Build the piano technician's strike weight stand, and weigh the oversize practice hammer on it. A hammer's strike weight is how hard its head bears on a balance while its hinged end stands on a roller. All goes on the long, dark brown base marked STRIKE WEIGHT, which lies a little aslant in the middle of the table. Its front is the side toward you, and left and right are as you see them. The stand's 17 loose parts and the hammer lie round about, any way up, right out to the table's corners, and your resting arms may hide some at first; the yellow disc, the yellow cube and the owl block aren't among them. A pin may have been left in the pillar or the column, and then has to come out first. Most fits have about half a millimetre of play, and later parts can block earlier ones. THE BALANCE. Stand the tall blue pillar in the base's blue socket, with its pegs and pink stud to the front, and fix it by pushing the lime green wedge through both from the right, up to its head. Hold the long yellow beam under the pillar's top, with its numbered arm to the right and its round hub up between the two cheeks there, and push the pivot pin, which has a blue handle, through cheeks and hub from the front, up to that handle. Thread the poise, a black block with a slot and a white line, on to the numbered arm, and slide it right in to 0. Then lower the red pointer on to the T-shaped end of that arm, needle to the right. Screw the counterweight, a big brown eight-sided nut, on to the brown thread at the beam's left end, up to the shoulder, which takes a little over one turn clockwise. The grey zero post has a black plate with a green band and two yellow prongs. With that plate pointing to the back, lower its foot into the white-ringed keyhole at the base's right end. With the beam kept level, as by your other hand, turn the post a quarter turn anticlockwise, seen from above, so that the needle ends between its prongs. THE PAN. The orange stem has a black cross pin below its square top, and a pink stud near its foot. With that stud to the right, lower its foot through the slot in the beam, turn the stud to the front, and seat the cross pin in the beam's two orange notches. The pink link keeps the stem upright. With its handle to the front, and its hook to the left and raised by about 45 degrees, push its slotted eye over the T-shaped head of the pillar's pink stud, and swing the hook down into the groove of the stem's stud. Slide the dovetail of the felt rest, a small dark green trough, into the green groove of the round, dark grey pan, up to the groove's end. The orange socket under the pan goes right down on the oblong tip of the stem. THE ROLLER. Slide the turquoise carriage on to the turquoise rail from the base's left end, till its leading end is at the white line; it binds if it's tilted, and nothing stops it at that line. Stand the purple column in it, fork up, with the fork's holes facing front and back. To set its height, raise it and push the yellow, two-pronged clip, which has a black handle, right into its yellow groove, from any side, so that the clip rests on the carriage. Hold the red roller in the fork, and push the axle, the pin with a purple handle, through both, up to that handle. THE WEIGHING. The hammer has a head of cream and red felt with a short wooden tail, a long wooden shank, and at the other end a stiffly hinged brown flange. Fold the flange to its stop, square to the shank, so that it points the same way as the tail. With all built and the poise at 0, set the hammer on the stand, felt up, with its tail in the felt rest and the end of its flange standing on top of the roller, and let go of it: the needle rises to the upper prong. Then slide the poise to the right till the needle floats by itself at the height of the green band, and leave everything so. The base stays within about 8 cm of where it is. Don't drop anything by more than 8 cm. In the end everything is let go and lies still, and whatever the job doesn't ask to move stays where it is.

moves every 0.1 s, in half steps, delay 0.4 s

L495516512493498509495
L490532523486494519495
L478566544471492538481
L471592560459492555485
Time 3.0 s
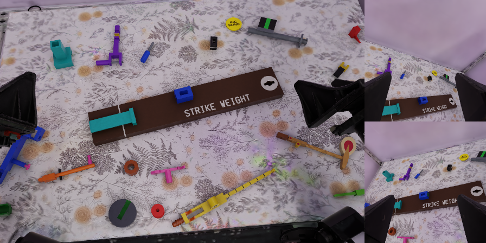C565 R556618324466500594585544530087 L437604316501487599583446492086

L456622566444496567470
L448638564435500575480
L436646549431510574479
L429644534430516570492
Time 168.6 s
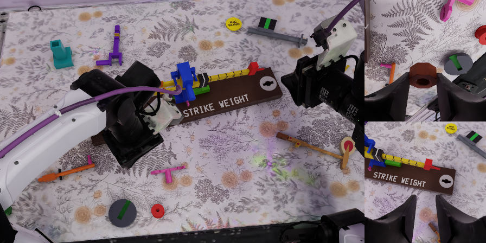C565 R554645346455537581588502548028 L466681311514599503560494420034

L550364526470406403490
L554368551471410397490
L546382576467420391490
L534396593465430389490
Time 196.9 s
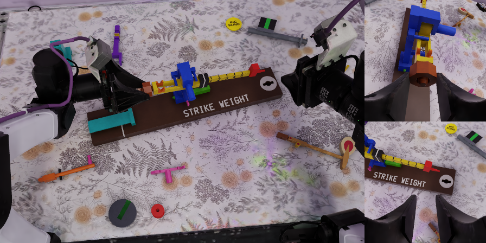C565 R554645346455536581588502548028 L480669350596508528529479407034

L504504498547500516490
L504504496547500516490
L504506496547500516490
L504506496547500516490
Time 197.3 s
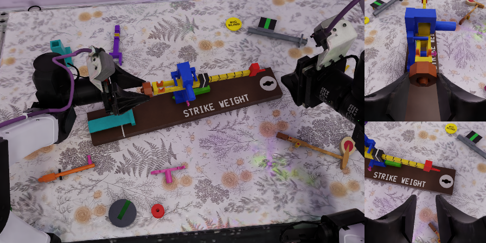C565 R554645346455536581588502548028 L480669350596507528529500404034

L504506496535498511490
L504504498523498508490
L504504498514496505490
L504504498510496505490
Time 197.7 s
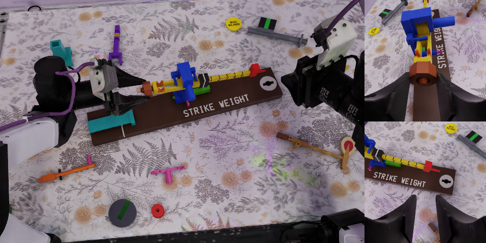C565 R554645346455536581588502548028 L480669350596507528526521406034

L504504496508496505490
L504504496506496505490
L502504496504496502490
L502502498
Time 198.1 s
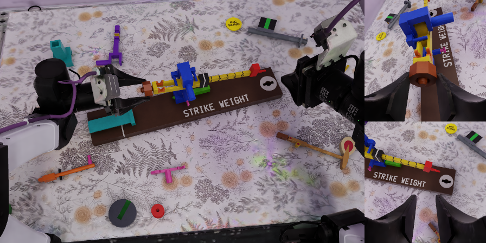C565 R554645346455536581588502548028 L480669350596506528524531408034

L502502498
hold
hold
hold
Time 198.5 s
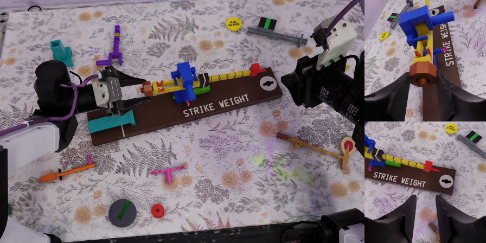C565 R554645346455536581588502548028 L480669350595507530526534410034

hold
L502500498512502503490
L502502498524504506490
L502502498533504509490
L502498498539506511490
L502498498541506512490
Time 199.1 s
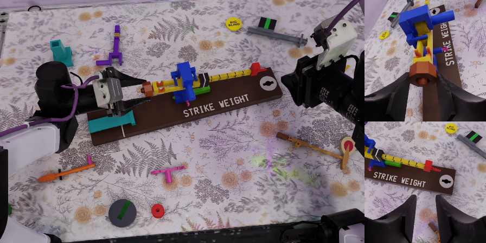C565 R554645346455536581588502548028 L480670350595507530526534410034

L502498498543506514490
L502500498543506514490
L502500498543506512490
L502500498543506512490
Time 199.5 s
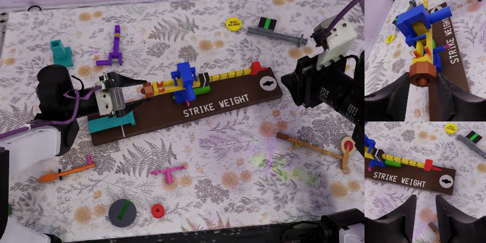C565 R554645346455536581588502548028 L480670350595507530523547415034

L502502498543506512490
L502502500543506512490
L502502500543506512490
L502502500543506512490
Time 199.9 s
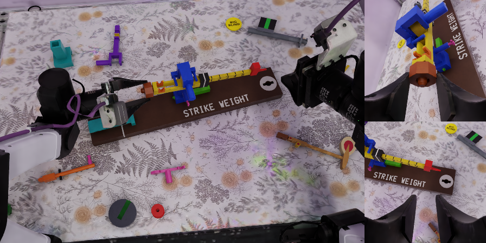C565 R554645346455536581588502548028 L480669350595507529518564426034

L502504500543506512490
L502506500543506514490
L502506500543506514490
L502506502543506514490
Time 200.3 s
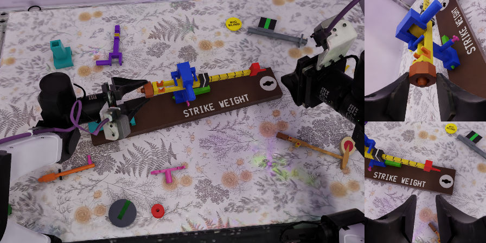C565 R554645346455536581588502548028 L480669350596507528512579440034

L502508502543506512490
L502508502545506512490
L502508502545506512490
L500506502545506512490
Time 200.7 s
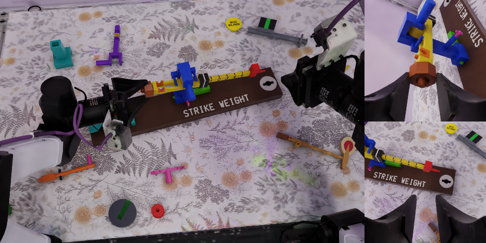C565 R554645346455536581588502548028 L480669349596507528506590457034

L500508504543506512490
L500506504541506512490
L500506504537506511490
L500506502526506506490
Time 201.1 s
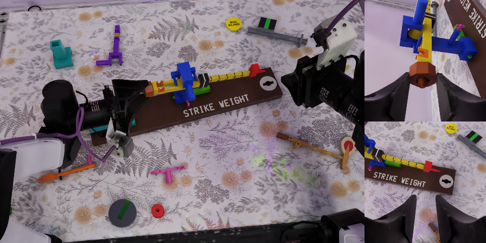C565 R554645346455536581588502548028 L481668349596507528500597476034

L500506502518504504490
L500504504510504501529
L500504502506504501529
L498506502502504500525
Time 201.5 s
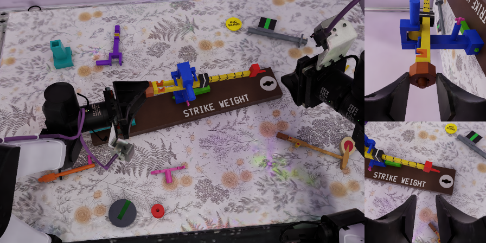C565 R554645346455536581588502548028 L481668349596508527494600493034

L498512504
L496514504
L496510504
L498502504
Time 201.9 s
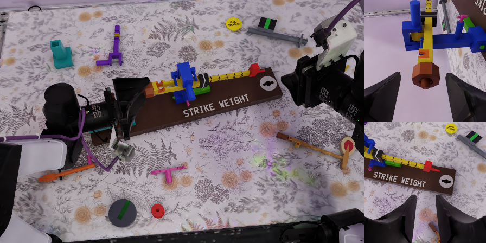C565 R554645346455536581588502548028 L481667349596507527493600501062

L494496505494500499500
L489494509488500501500
L491494507455496492500
L496492504423492483500
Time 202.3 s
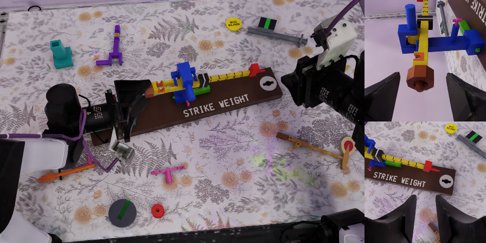C565 R554645346455536581588502548028 L482669348597507525493600500062

L498488500392488473500
L498484500373486465500
L498488500359484462500
L498494498351484459500
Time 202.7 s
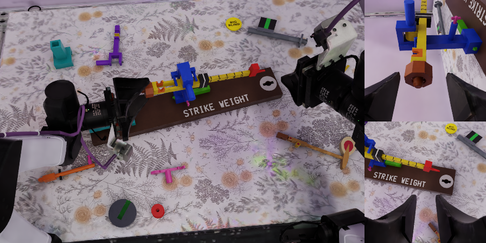C565 R554645346455536581588502548028 L481670350597508524494599491062

L496494496347482459500
L497492494345482458500
L499494494345482458500
L499498494343484458500
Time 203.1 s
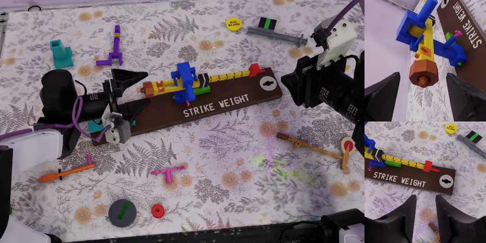C565 R554645346455536581588502548028 L481669351596508526509581442062

L499508494347484461500
L499510492353486463500
L499506492372486467500
L501500492390488470500
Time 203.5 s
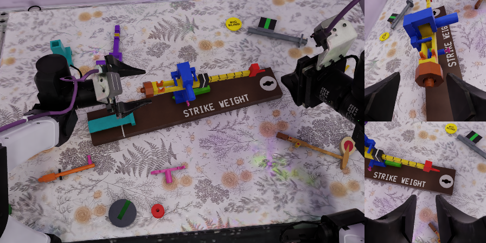C565 R554645346455536581588502548028 L480668352596508528526525407062

L501496494416490477500
L500494498435494482500
L500490500459496488500
L500490502474498494500
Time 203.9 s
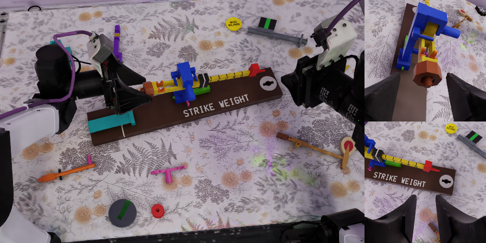C565 R554645346455536581588502548028 L480671351595511529531461413062

L500492500486498497500
L498494500490498497500
L498494502494498497500
L498494502
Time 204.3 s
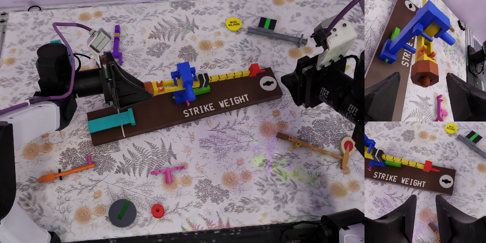C565 R554645346455536581588502548028 L480671350595512529530435430062

L498494502
L500496502
L500496502
L500496502
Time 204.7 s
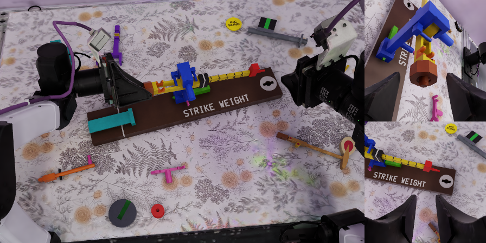C565 R554645346455536581588502548028 L480671349595512529529432433062

L500496502
L500496502
L500496502
L500496502
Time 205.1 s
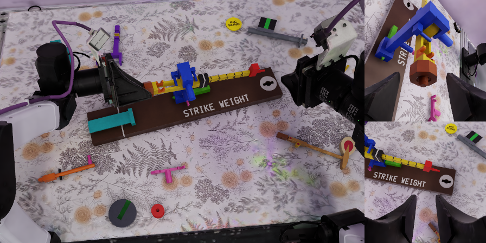C565 R554645346455536581588502548028 L480671349595512529529430435062

L500496502
hold
hold
L502498502
L502498502500500500500
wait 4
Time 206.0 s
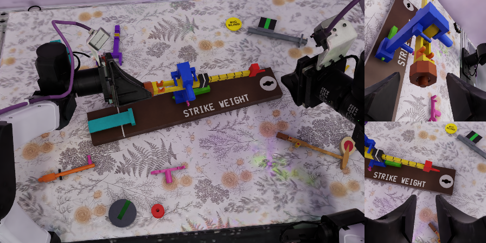C565 R554645346455536581588502548028 L480670349595512529529431434062

L502502500498500500467
L502502500498500500467
L502502500498500500476
hold
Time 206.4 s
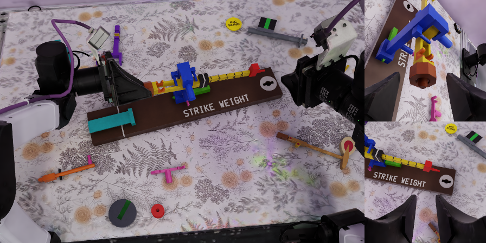C565 R554645346455536581588502548028 L480670350595512529529431434062

hold
hold
L502502498506502503506
L506502499514502505500
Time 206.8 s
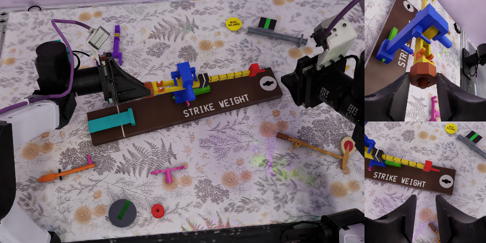C565 R554645346455536581588502548028 L480670350595512529529431434034

L506502499529504509500
L504502496543504512500
L504502496553504515500
L505500492559504515500
L505500490565504518500
L505502490567504518500
L505504490567502518500
